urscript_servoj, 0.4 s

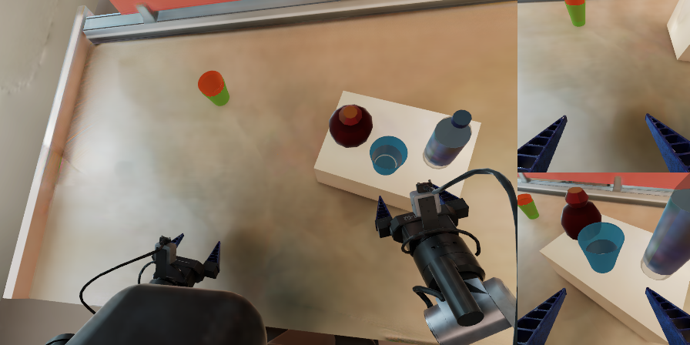R joints 25 -58 -1 -138 -28 33 -64, 363 -277 199, 82 25 -51, 29 -96 -1, 103. L joints 49 17 -13 -141 12 27 93, 252 209 123, 82 -14 -55, -15 -99 3, 103. Camera 159 -167 993, 29 25 -92, 7 -97 -24
servoj([0.4284, -1.0104, -0.0135, -2.4171, -0.4825, 0.5775, -1.1217]) # right
rq_move(0) # right
servoj([0.8476, 0.3014, -0.2200, -2.4655, 0.2011, 0.4772, 1.6190]) # left
rq_move(0) # left

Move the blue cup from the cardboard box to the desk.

servoj([0.3270, -1.0241, -0.0291, -2.4443, -0.5298, 0.6751, -1.1044]) # right
